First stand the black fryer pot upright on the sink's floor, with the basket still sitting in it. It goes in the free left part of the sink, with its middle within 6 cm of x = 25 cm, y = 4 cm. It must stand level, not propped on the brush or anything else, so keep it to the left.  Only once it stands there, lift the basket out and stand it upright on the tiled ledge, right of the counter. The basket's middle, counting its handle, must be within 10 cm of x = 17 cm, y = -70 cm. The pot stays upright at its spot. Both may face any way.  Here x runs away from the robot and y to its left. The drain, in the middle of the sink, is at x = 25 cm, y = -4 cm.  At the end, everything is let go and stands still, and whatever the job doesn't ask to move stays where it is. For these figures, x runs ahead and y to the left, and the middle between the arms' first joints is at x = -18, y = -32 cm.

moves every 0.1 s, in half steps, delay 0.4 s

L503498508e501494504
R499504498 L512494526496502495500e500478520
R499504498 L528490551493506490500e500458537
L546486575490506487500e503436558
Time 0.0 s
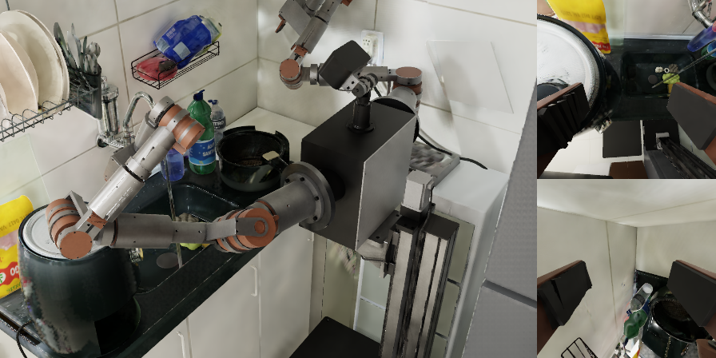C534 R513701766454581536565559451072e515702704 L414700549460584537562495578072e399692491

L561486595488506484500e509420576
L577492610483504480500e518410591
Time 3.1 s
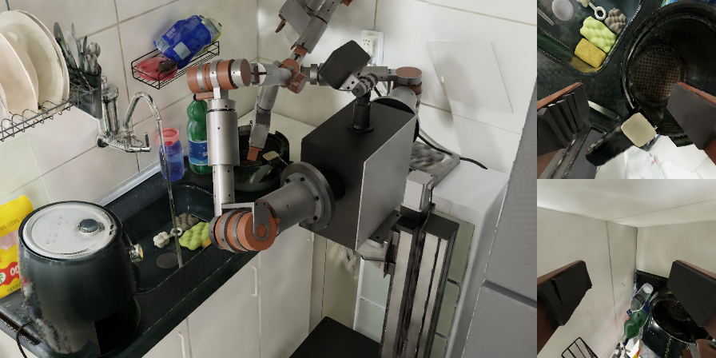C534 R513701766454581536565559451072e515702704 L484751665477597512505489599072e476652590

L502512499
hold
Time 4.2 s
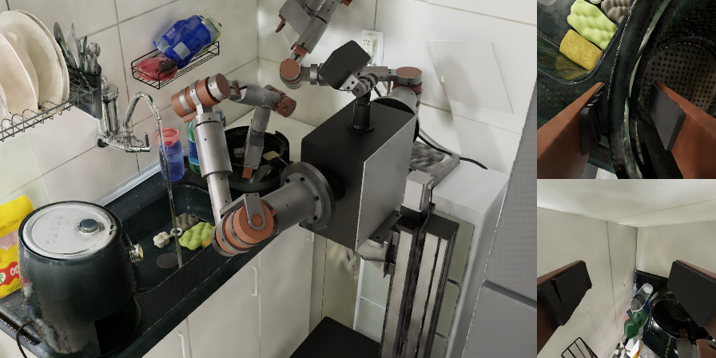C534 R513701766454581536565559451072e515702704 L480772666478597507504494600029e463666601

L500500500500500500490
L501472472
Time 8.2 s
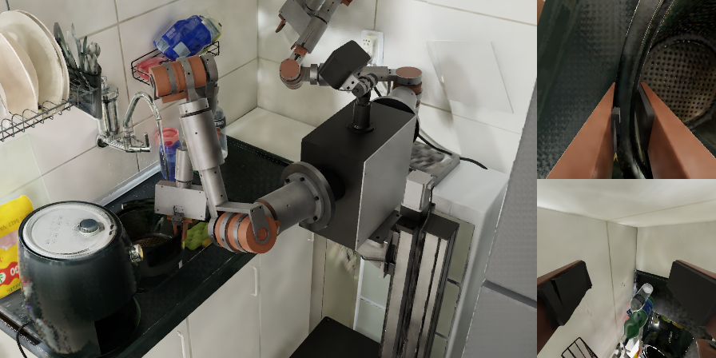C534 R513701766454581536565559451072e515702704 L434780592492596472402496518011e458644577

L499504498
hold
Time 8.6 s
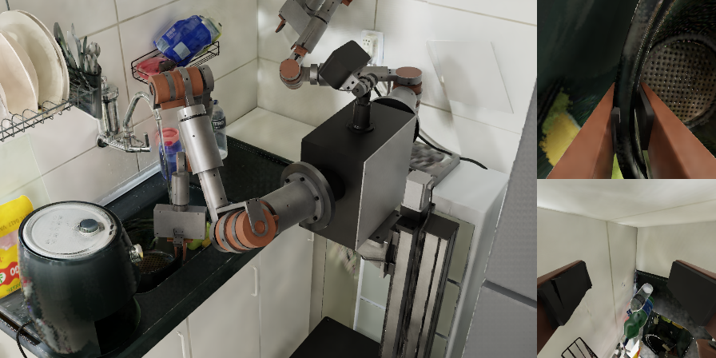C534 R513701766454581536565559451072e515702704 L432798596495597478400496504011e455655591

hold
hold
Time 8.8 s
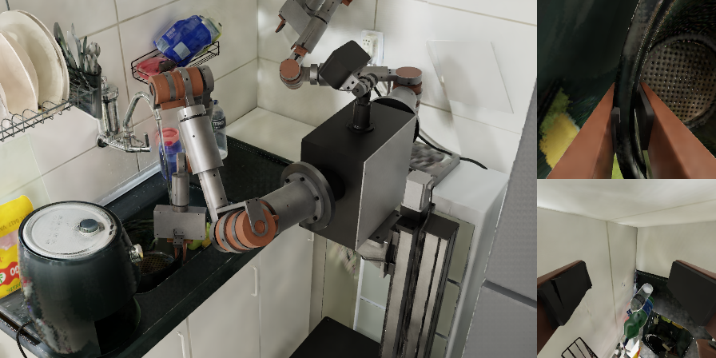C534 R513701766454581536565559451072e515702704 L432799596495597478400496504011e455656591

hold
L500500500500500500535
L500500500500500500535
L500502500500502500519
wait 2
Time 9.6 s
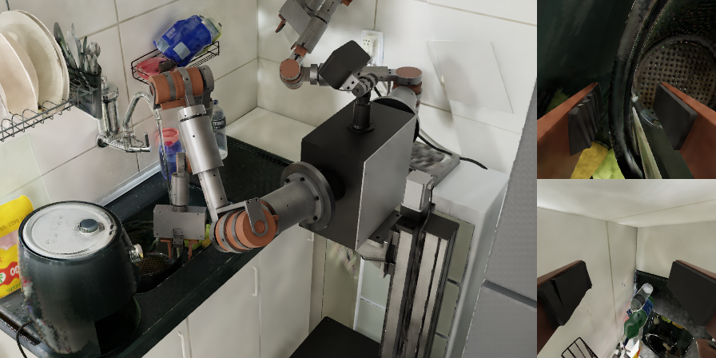C534 R513701766454581536565559451072e515702704 L432799596494597478400495504046e455656591

hold
hold
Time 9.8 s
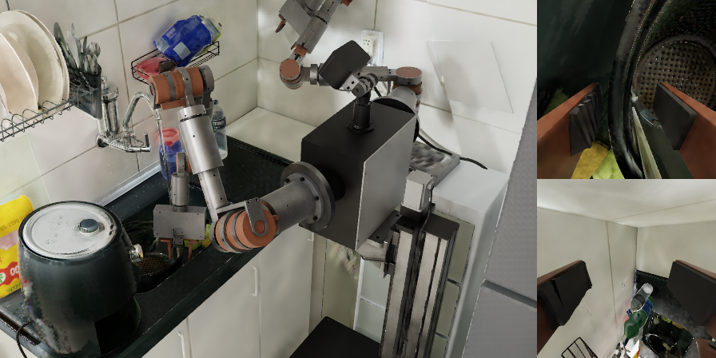C534 R513701766454581536565559451072e515702704 L432799596494597478400495504045e455656591

hold
L500488503500502500500e502492493
L497458510500510500500e514470475
L494418519502522503500e533444450
L495382524503530508500e552426426
L498354521502538509500e568418404
L503336510501542512500e579418386
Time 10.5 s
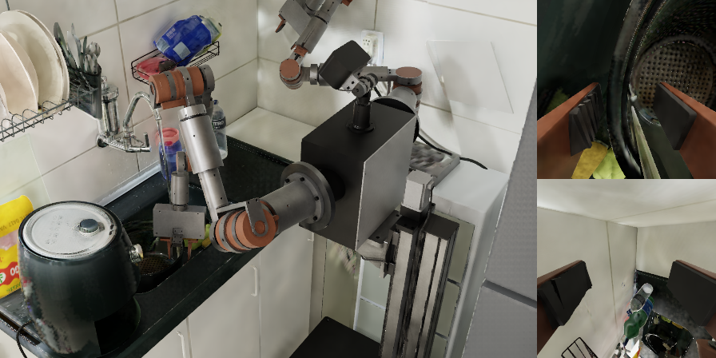C534 R513701766454581536565559451072e515702704 L432796596494597478400495507045e456654589

L509326498500542517500e590426370
L515326484497542520500e597442365
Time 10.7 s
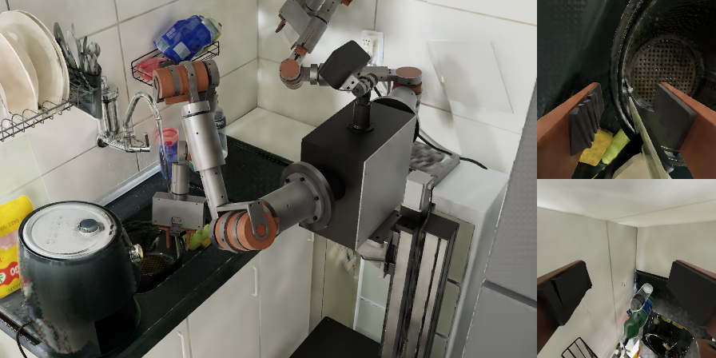C534 R513701766454581536565559451072e515702704 L431786599490597479402493516045e460648584

L520336470496540521500e595460367
L524356462496536521500e588478374
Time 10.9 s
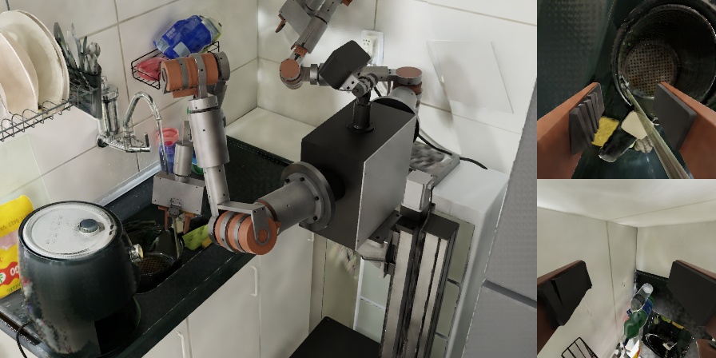C534 R513701766454581536565559451072e515702704 L431770599484597480405490531045e468639573

L523382460494528519500e575492394
L519414466495520516500e556500421
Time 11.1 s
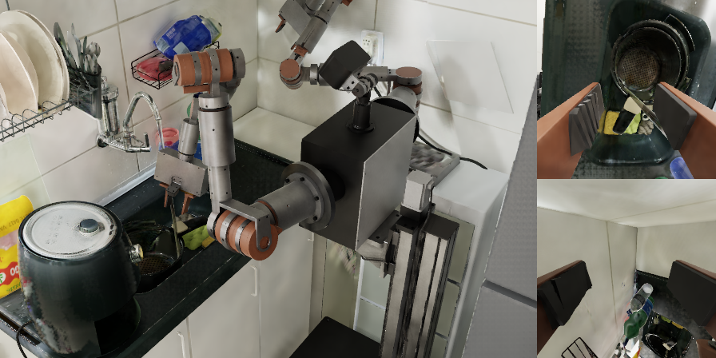C534 R513701766454581536565559451072e515702704 L433752598475595483412485546045e477632559

L513450480497512510500e534502452
L505482494e513502480
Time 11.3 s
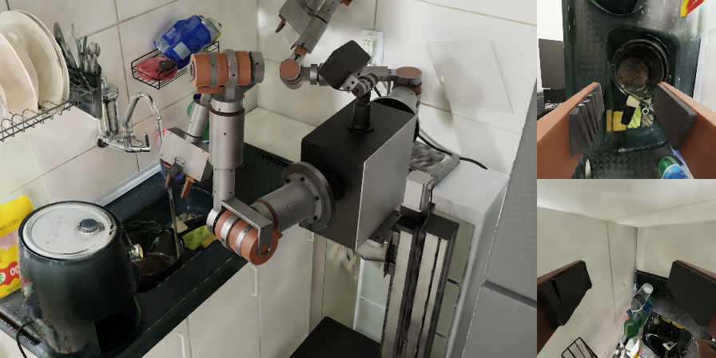C534 R513701766454581536565559451072e515702704 L435735594466593485421481559045e487628546

L502496499
hold
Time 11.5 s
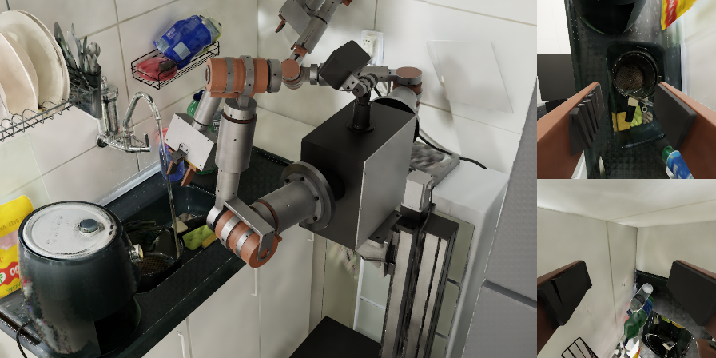C534 R513701766454581536565559451072e515702704 L437724590458590486429477566045e494628535

hold
hold
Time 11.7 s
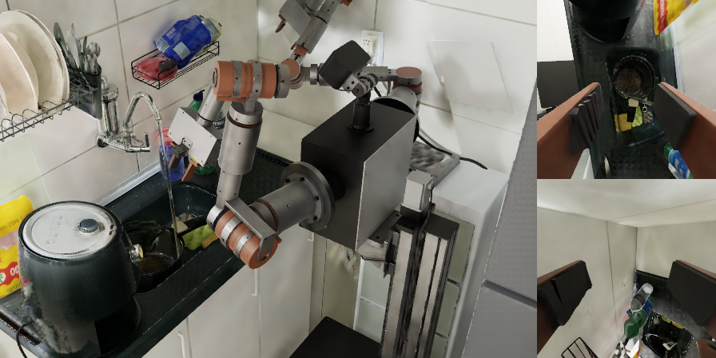C534 R513701766454581536565559451072e515702704 L438720588455588487432476569045e497628531

R497500500503496498500e500504500
R486496495514488495500e498518497
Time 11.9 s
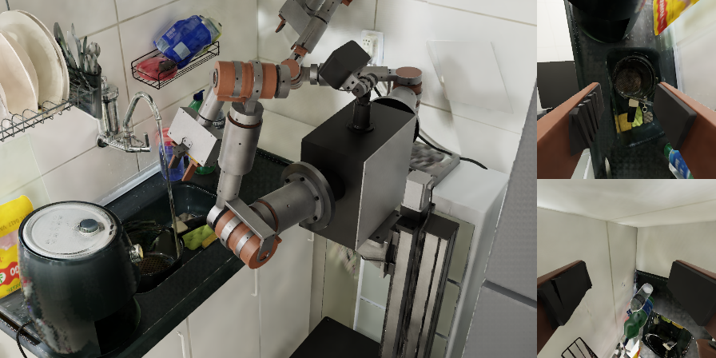C534 R513701766454581536565559451072e515702704 L438720588455588486432476569045e497628531

R473494488528476487500e495536494
R459494476540462480500e494554492
R447498462548452474500e496568491
R439504448555444467500e498578487
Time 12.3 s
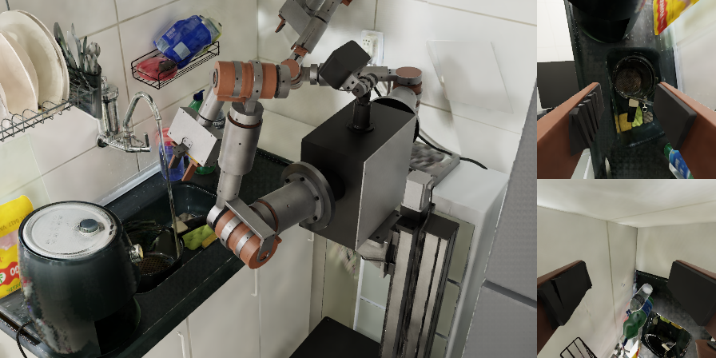C534 R513700766454581537566559454072e515703704 L438720588455588486432476569045e497628531

R431514434560436460500e501586484
R427526419563430458500e507592482
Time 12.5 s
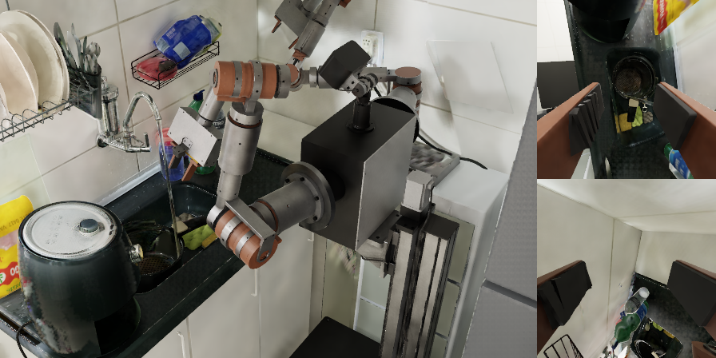C534 R509699764454578542574560469072e514707703 L438720588455588486432476569045e497628531

R428540404562426456500e511594482
R434554395560426453500e517590482
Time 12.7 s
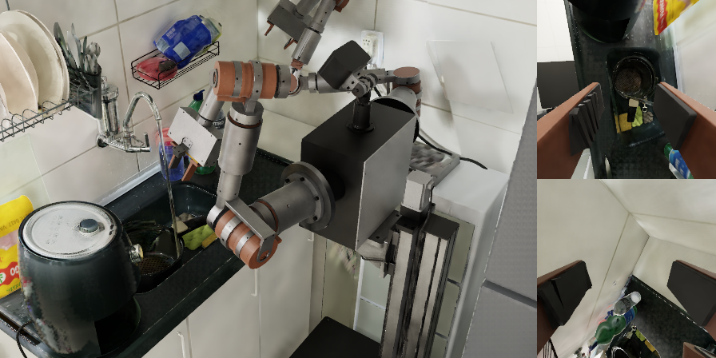C534 R503699759454575548584554496072e514714702 L438720588455588486432476569045e497628531

R444564392558428454500e520586483
R455568394553432458500e522578483
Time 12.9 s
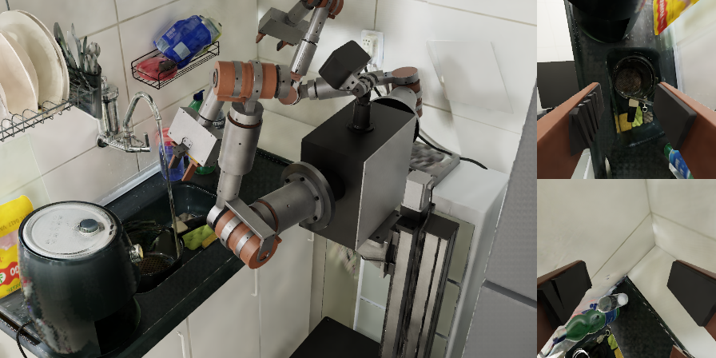C534 R495700752452570553588538529072e514723701 L438720588455588486432476569045e497628531

R469568401546440461500e522566483
R479560416536450468500e519552486
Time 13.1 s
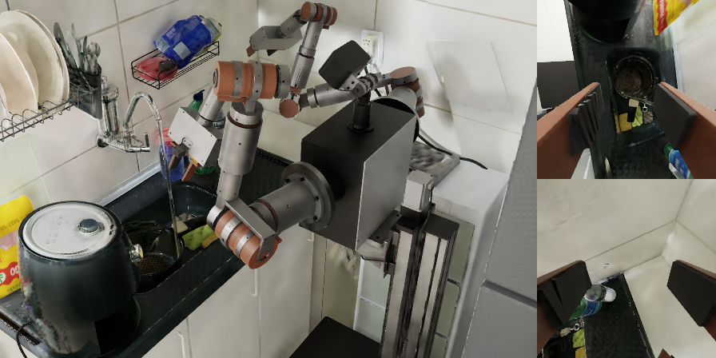C534 R488705741449566555580513559072e515733699 L438720588455588486432476569045e497628531

R488548434526462475500e516538491
R494530462516478485500e511524494
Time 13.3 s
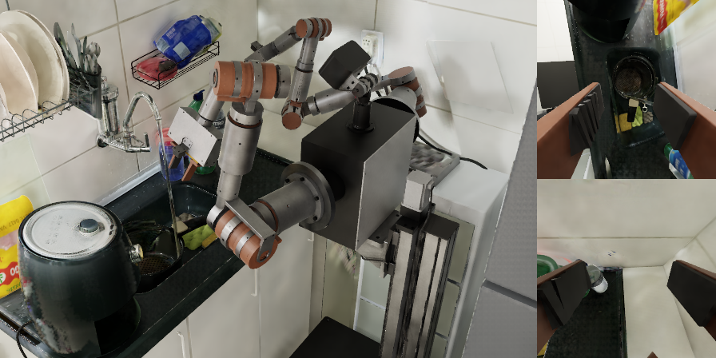C534 R482711730445563555561486578072e517741697 L438720588455588486432476569045e497628531

R498512487506492495500e503510498
R500504497
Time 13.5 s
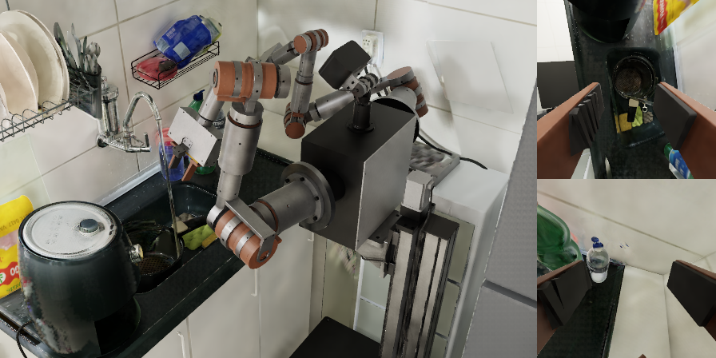C534 R479718720442562553541466585072e520748695 L438720588455588486432476569045e497628531

hold
hold
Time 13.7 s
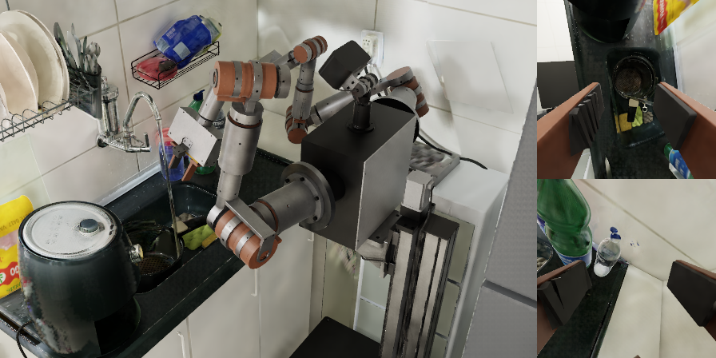C534 R478722714441562551528456586072e521751695 L438720588455588486432476569045e497628531

hold
R496498498502498499500e500498500
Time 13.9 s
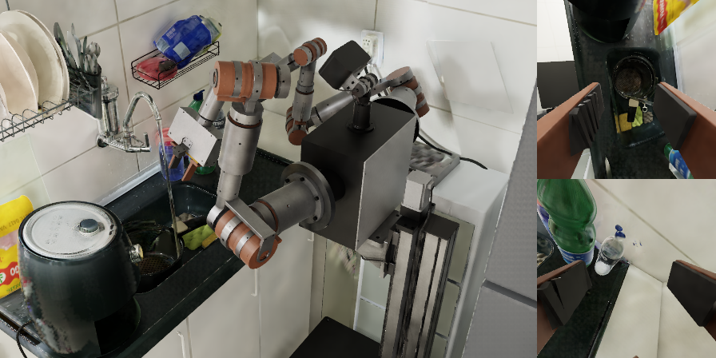C534 R478723713441562551526455586072e521752694 L438720588455588486432476569045e497628531

R486490491506494501500e500496503
R474482482511490504500e499496506
R464476472515484506500e499494508
R453470460518480507500e496490511
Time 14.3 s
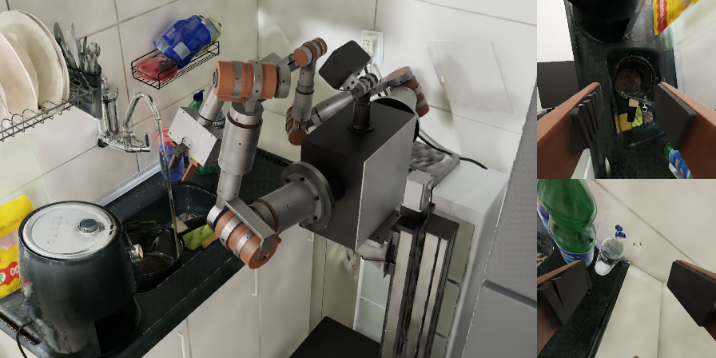C534 R478723713440562551525455586072e521752694 L438720588455588486432476569045e497628531

R443466447519476508500e495486514
R437468429522470509500e495484516
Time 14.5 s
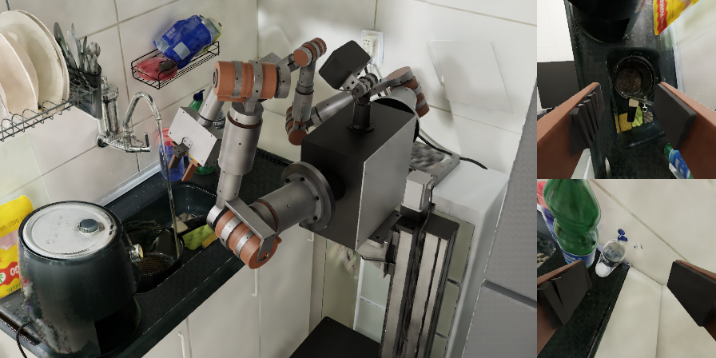C534 R476722711438560550523453585072e521752695 L438720588455588486432476569045e497628531

R434474415522466509500e496484518
R434482402520464507500e494480519
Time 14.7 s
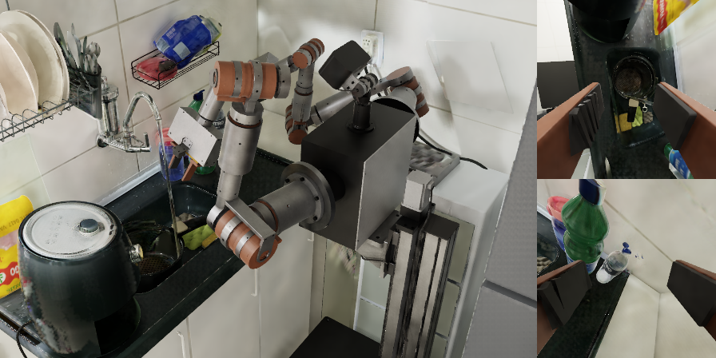C534 R471719707433556549519448584072e521751695 L438720588455588486432476569045e497628531

R437496389518462504500e494478522
R442512379516460501500e494476522
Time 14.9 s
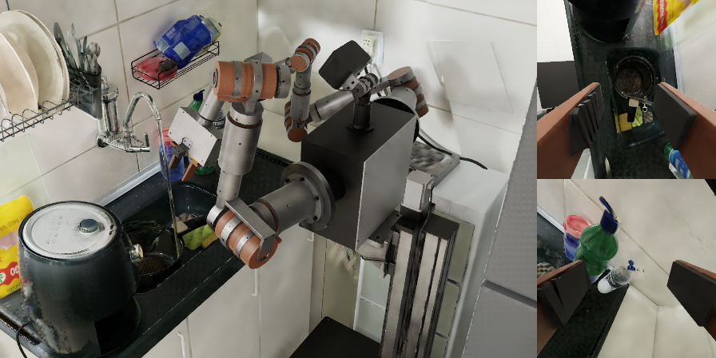C534 R465715701426550546512443581072e521750697 L438720588455588486432476569045e497628531

R450530373512458499500e495476524
R461548372508458494500e495474526
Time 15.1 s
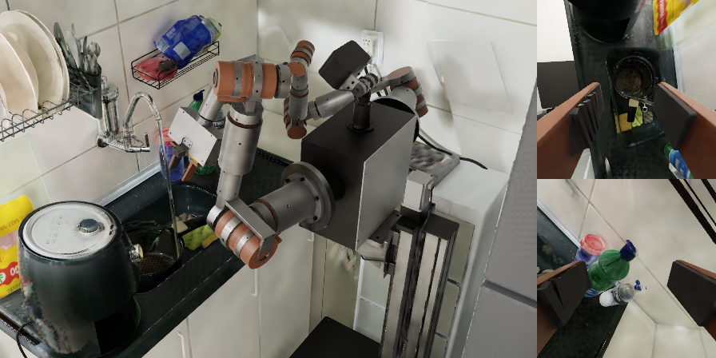C534 R457713690419544539504437577072e520748699 L438720588455588486432476569045e497628531

R473566378503460488500e495470526
R482580386500464483500e495470526
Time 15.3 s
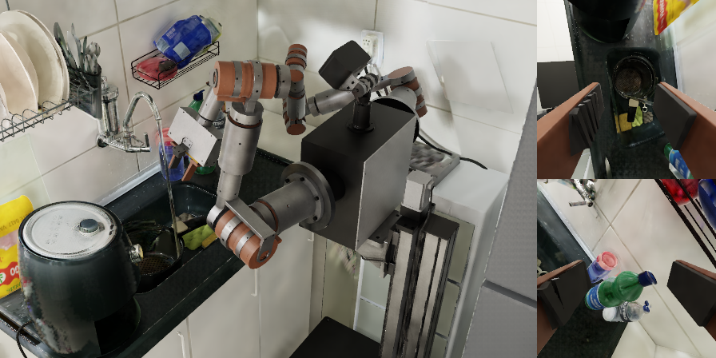C534 R451713678413540529493432573072e519746701 L438720588455588486432476569045e497628531

R492594399494470479500e498468527
R503600413491474474500e498468527
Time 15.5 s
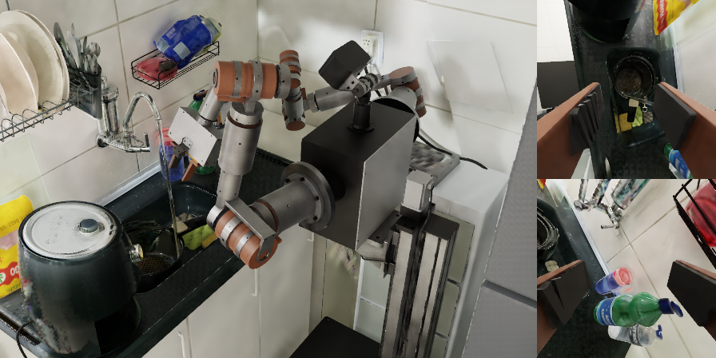C534 R446717663410540516481430569072e519744704 L438720588455588486432476569045e497628531

R510602430488478471500e499468528
R515600446486486471500e499468528
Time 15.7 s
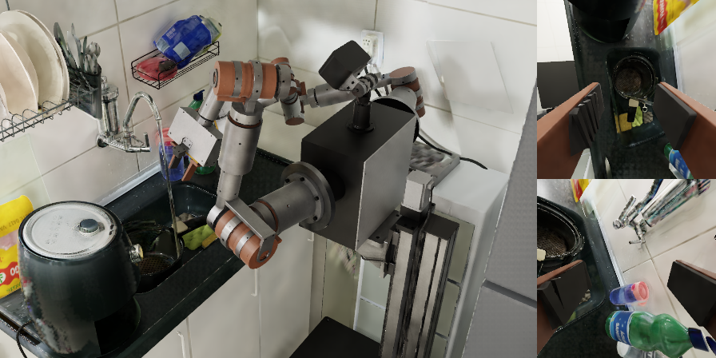C534 R443725649411545502467431565072e519741707 L438720588455588486432476569045e497628531

R517596462484492469500e500468527
R516586475482498469500e501468524
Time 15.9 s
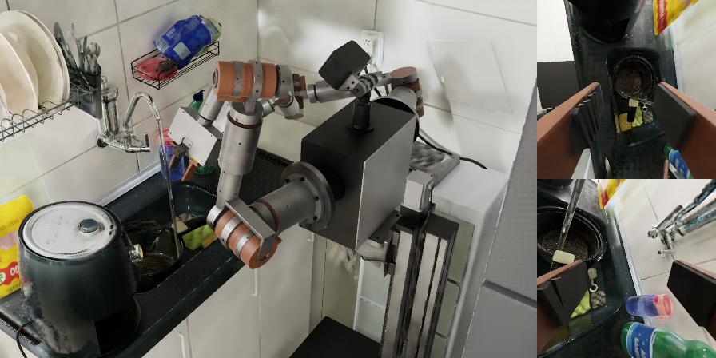C534 R443735638415553491454437562072e518737709 L438720588455588486432476569045e497628531

R513576488480504470500e501470524
R509564498481508472500e502472523
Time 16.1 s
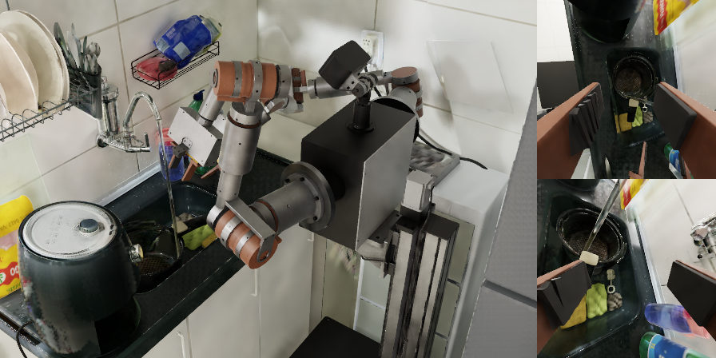C534 R444746631423561482443446562072e518734712 L438720588455588486432476569045e497628531

R505552504481510474500e503472520
R502542506482512476500e502474519
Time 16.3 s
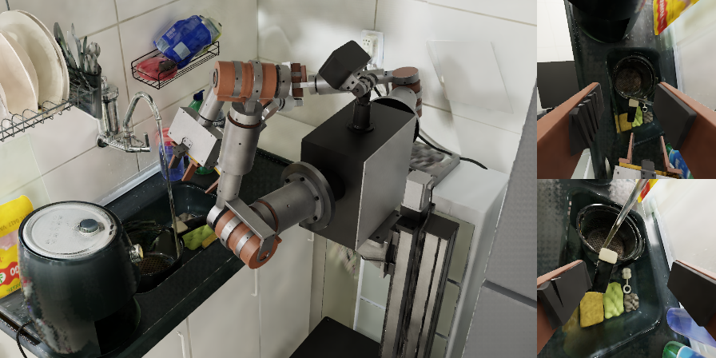C534 R446756627431568475435458564072e518731715 L438720588455588486432476569045e497628531

R498534511484512479500e502478516
R496524511486512485500e502482513
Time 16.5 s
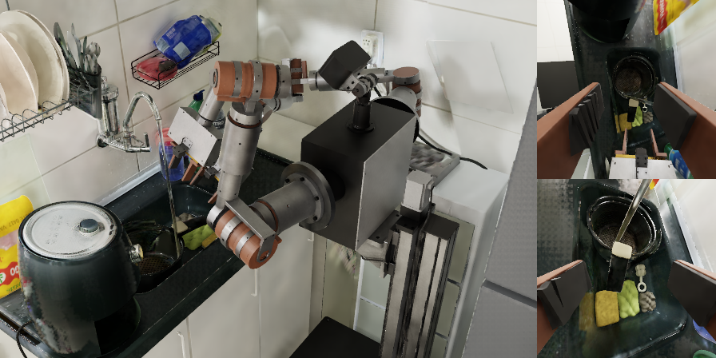C534 R448764625439574471432471568072e518728718 L438720588455588486432476569045e497628531

R494518512489512488500e503486510
R494512509491508492500e500490507
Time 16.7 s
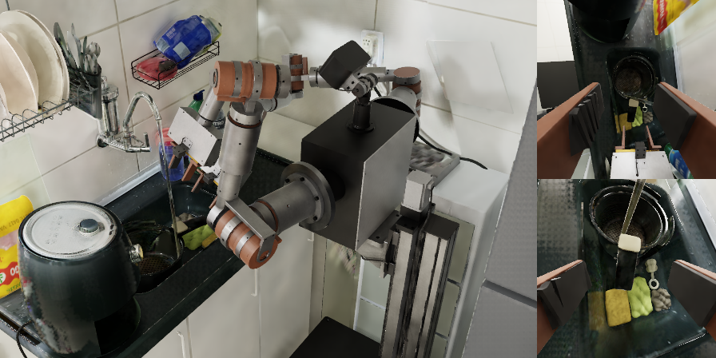C534 R448769625445577467433483572072e519725720 L438720588455588486432476569045e497628531

R496506505496504495500e501494504
Re500496500
